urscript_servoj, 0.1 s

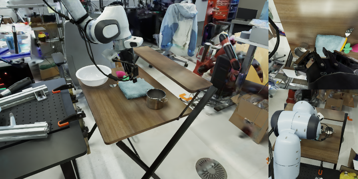R joints 2 32 -3 -118 -17 161 12, 638 -14 109, 19 -12 -97, -4 99 -13, 34. Camera 324 -695 520, 36 77 -53, 90 -43 0
servoj([0.0309, 0.5545, -0.0460, -2.0534, -0.2995, 2.8102, 0.2177])
rq_move(156)

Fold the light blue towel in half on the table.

servoj([0.0478, 0.5961, -0.0688, -2.0145, -0.3144, 2.8318, 0.2381])
